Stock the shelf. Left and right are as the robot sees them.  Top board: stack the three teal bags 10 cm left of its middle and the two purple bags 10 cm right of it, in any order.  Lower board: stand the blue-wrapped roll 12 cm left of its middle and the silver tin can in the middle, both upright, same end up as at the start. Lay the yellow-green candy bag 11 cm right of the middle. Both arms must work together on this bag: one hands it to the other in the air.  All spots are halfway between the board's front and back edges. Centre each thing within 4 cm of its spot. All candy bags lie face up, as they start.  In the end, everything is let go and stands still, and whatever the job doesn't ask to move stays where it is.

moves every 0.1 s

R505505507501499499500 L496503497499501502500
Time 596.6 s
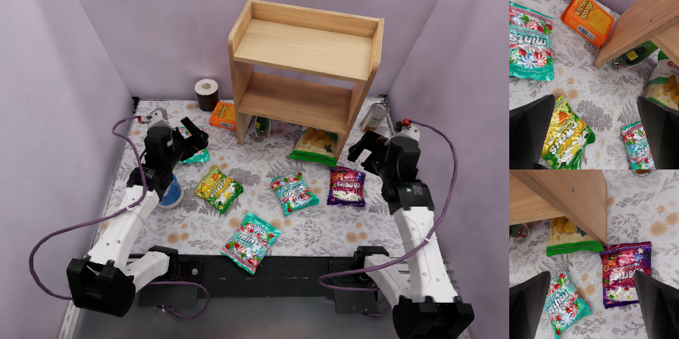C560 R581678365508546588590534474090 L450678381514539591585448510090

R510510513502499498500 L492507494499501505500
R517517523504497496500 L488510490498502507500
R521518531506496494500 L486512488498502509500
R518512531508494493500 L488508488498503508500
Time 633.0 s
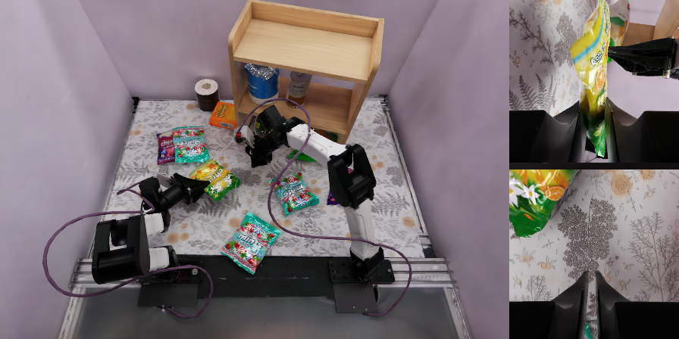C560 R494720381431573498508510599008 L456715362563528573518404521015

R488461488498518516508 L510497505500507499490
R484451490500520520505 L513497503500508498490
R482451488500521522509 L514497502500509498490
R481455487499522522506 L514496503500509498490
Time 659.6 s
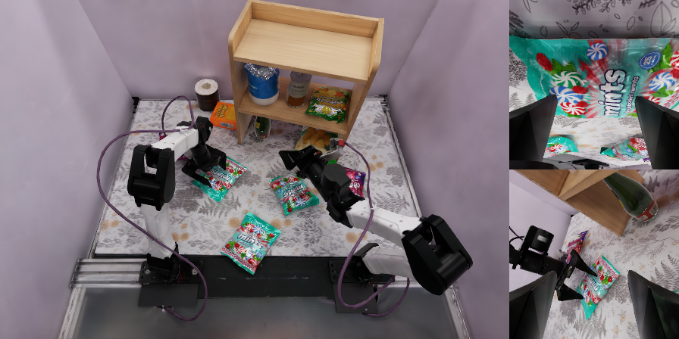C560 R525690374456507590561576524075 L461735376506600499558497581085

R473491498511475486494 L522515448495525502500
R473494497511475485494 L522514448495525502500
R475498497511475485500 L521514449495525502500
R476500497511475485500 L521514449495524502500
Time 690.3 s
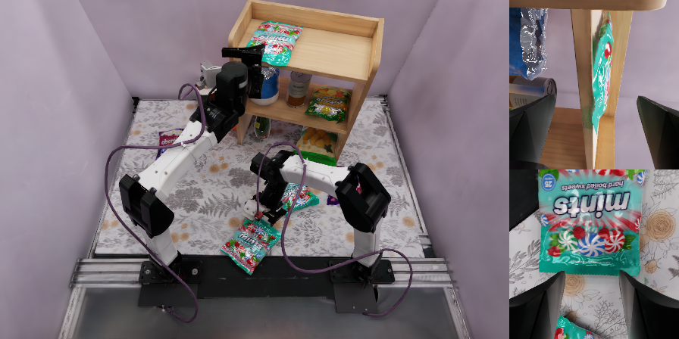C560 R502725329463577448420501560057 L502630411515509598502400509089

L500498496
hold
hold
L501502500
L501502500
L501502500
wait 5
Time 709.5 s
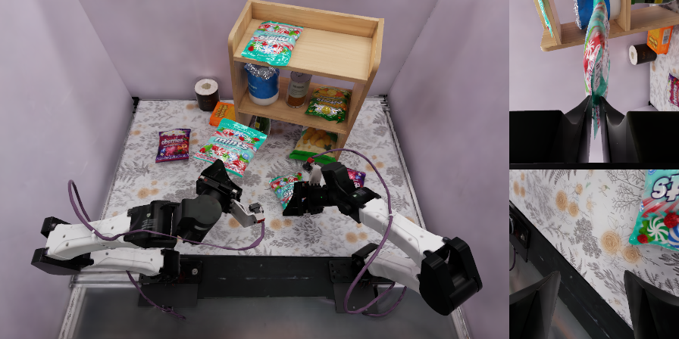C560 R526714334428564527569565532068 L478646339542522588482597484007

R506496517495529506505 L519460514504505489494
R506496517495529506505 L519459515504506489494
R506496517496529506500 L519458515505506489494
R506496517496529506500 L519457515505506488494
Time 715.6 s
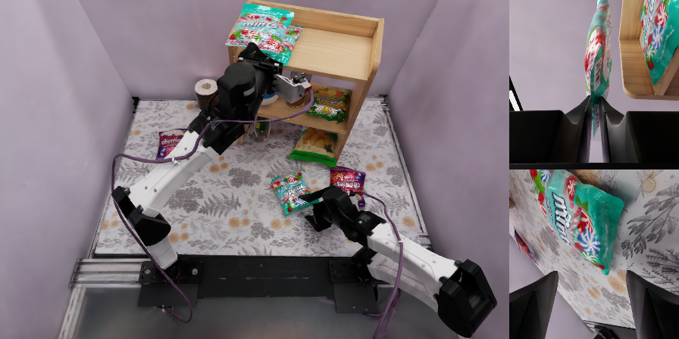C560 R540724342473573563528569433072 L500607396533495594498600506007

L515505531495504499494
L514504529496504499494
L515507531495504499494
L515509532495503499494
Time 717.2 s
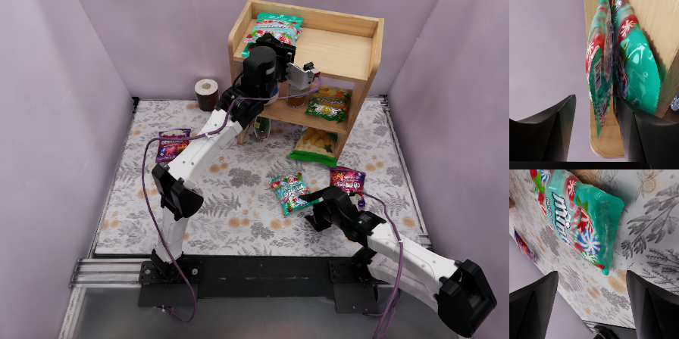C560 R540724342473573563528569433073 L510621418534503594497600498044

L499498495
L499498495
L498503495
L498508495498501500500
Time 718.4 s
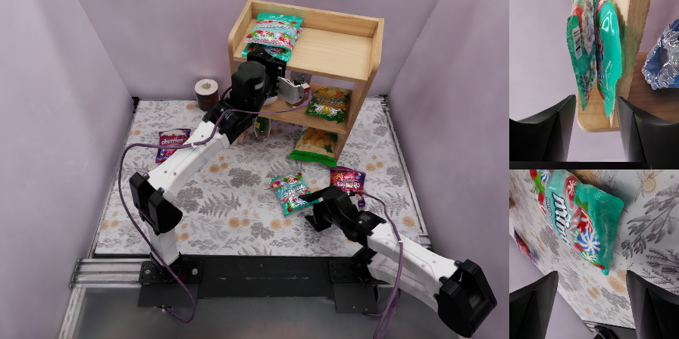C560 R540724342473573563528569433073 L505626409537507593496600494044

L501504490
L498496488503498499500
L496488486504498497500
L494485487505498497500
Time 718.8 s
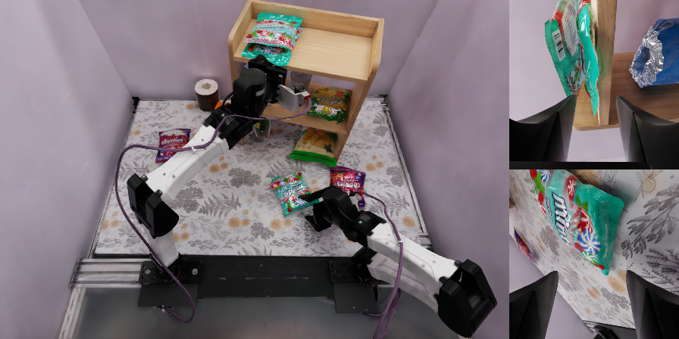C560 R540724342473573563528569433073 L505629407537509592495600492044

L495487488505498497500
L496491489504497498500
L498493492503497498500
L500493495503497499500
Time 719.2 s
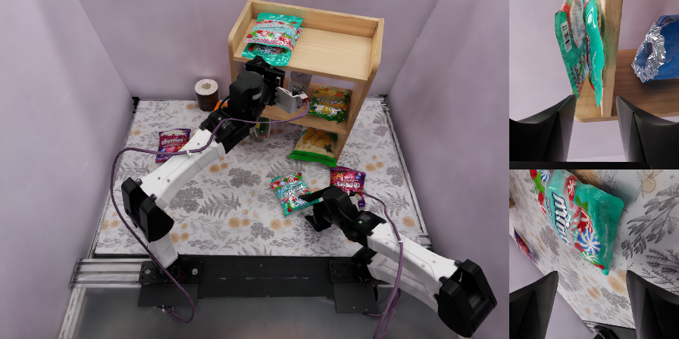C560 R540724342473573563528569433073 L503628404537508592496600493044

L500493497503498499500
L499494498503498499500
L500493498503498499500
L500493498503498499500
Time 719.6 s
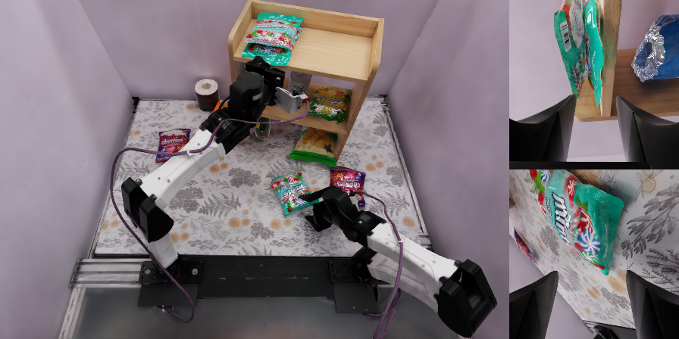C560 R540724342473573563528569433073 L503628404537507593496600494044

L500493498503498499500
L500494498
L499496499
hold
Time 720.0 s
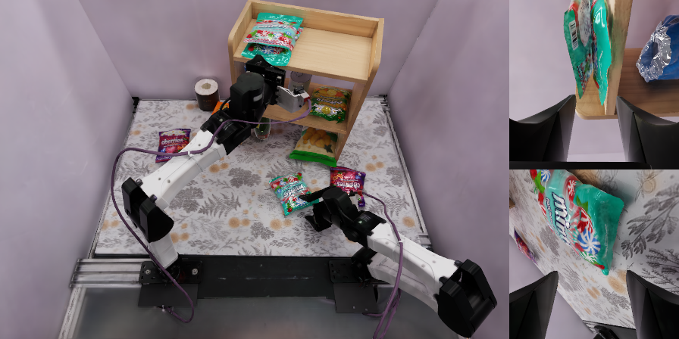C560 R540724342473573563528569433073 L503627403535505593498600496044

hold
hold
hold
hold
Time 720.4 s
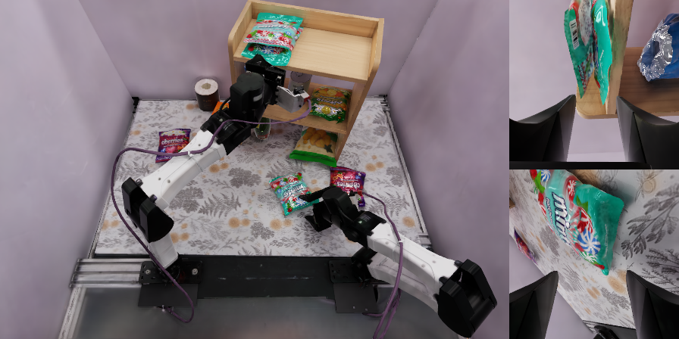C560 R540724342473573563528569433073 L503626403535505594497600496044

L496501486
L492501471
L495514467494504498496
L499522470489507496500
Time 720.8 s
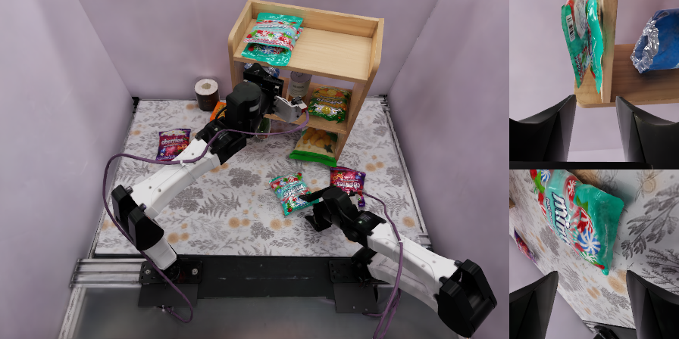C560 R540724342473573563528569433073 L501627395537506593497600495042

L502525484488506496500
L509544493482508497494
L517558496477511498494
L517553497480510499500
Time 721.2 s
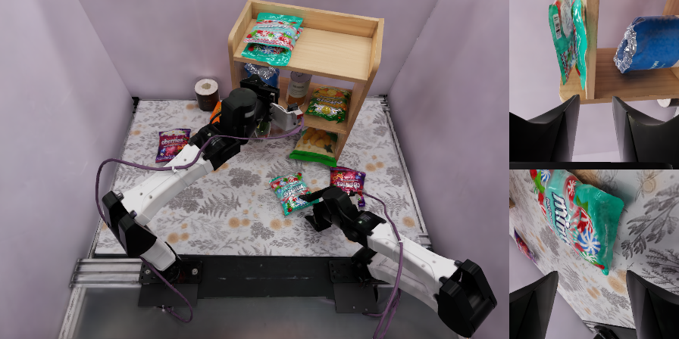C560 R540724342473573563528569433073 L502634392543514589500599484036

L516554497478511498495
L517555496477511497495
L514546497480509497500
L514552498478510498495
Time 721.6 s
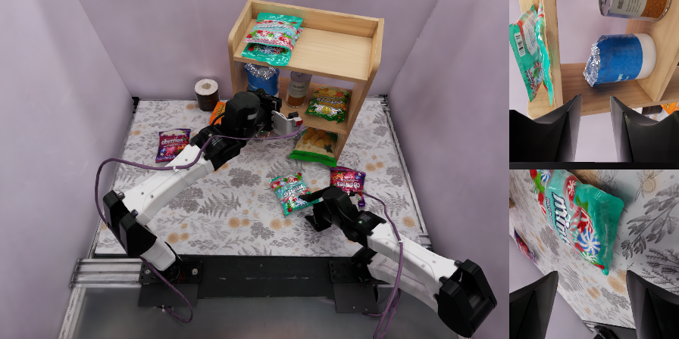C560 R540724342473573563528569433073 L505642390550524583501596472031

L515558498475511498495
L513552500478509499500
L516560499476510499495
L519567499474511499495
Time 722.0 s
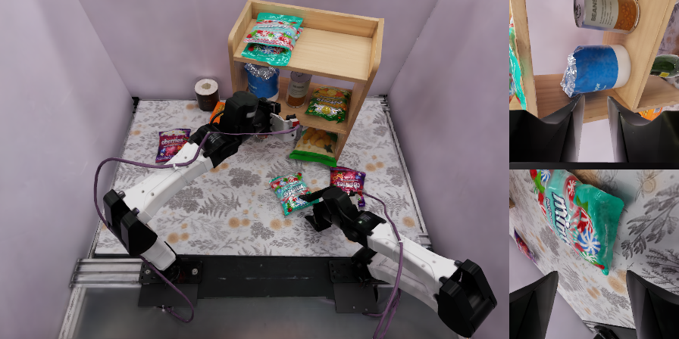C560 R540724342473573563528569433073 L508650388558534574501590457024

L517560499477509500500
L516563498475509500495
L517565496473510499495
L518569494470512498492
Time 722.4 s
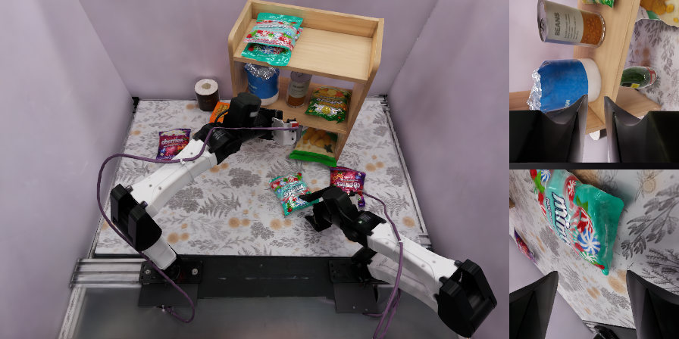C560 R540724342473573563528569433073 L511661388565544562499582443017

L519574494468512498495
L515562493473510499500
L515560490473510498500
L515559488472511498500
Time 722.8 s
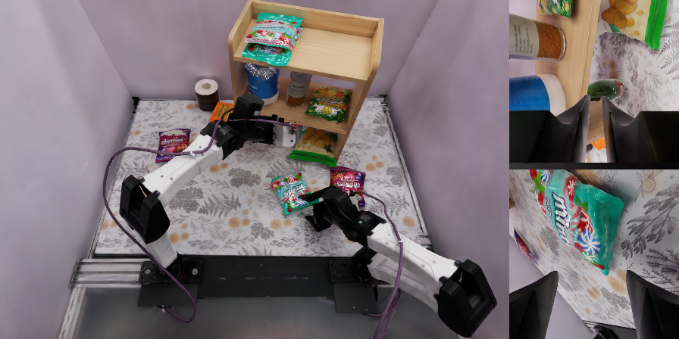C560 R540724342473573563528569433073 L515674387570553547494570429013

L512550490476509498500
L512557490474509499494
L513558488473510498494
L511547489477508498500
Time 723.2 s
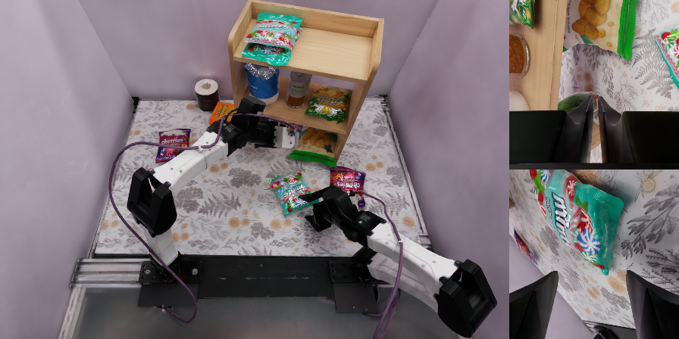C560 R540724342473573563528569433073 L518686386574559532490558419005

L511551488474509497495
L511552486473510497495
L509543487476508497500
L510547486474509497500
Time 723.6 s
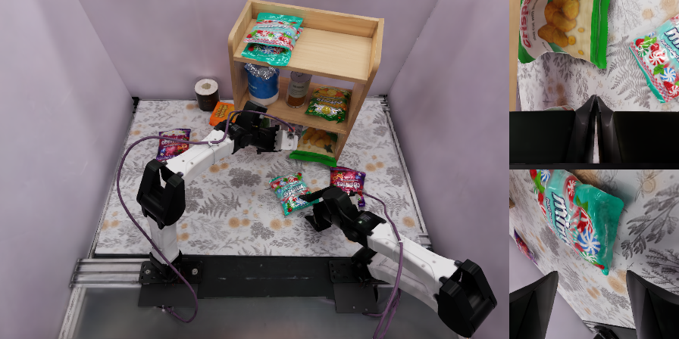C560 R540724342473573563528569433073 L521698384577562517485544411000

L511546485473510496500
L510536486477508495500
L509542485475509495500
L509541483474509495500
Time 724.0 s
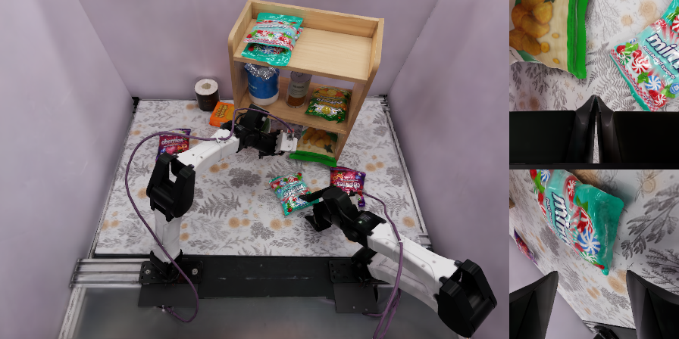C560 R540724342473573563528569433073 L523707383579561503480531407000

L509537484476508496500
L507537484476507496500
L505531484478506496500
L505525485479506496500
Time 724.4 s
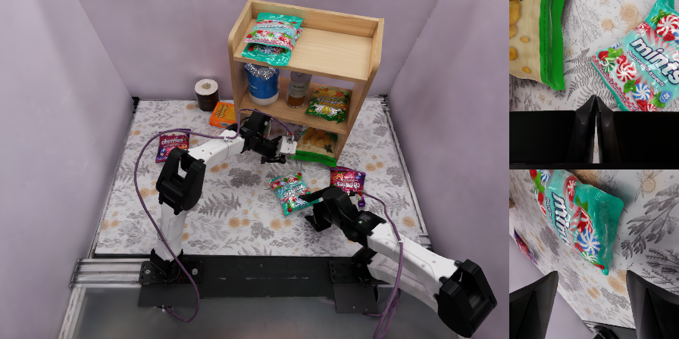C560 R540724342473573563528569433073 L526716380580559490475518405000

L504523487481505496500
L503521488482505497500
L501519487483504497500
L500517488484504498500
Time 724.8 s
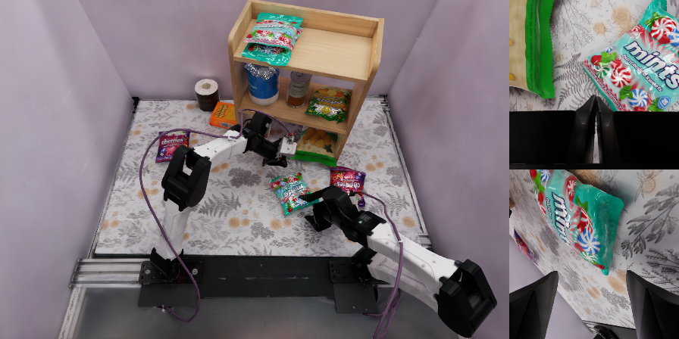C560 R540724342473573563528569433073 L527720379581556483472512405000

L500517488484504498500
L500517489485503498500
L500517489485503498500
L498515489486503499500
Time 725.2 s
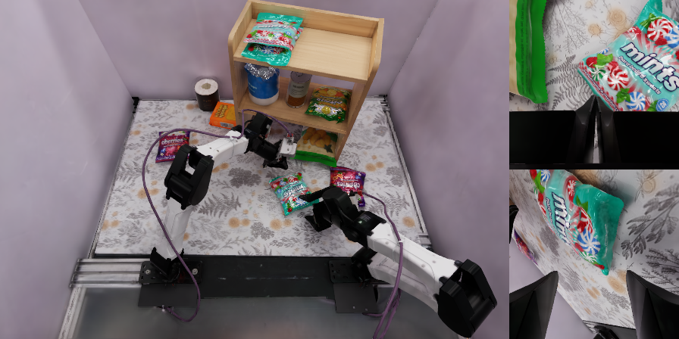C560 R540724342473573563528569433073 L528723378581555480471508405000

L498513490487502499500
L497510491488502499500
L497509492489502499500
L497509492489502499500
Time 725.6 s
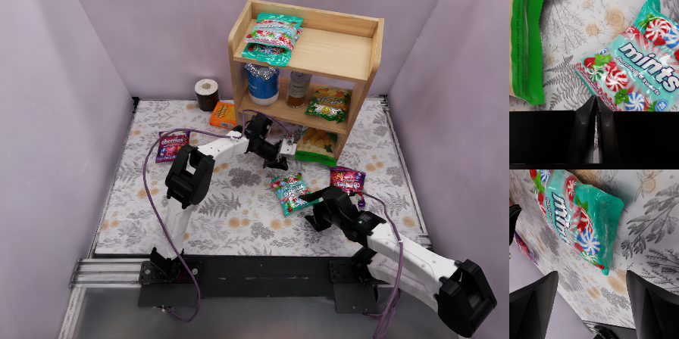C560 R540724342473573563528569433073 L528723378581554478470507405000

L497509492489502499500
L497509492490501499500
L498506492492501500500
L500501494495501500500
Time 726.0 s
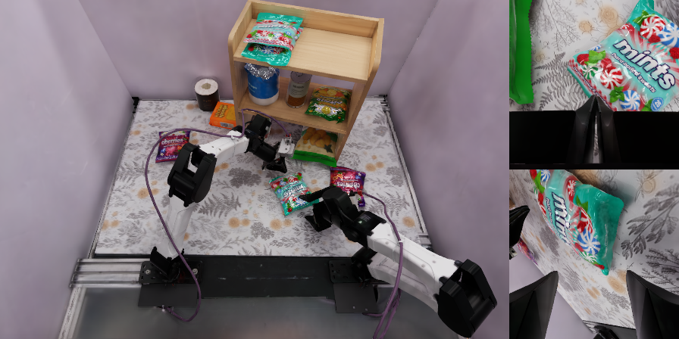C560 R540724342473573563528569433073 L527726377581552473469500405000

L501499496
L501498499
hold
hold
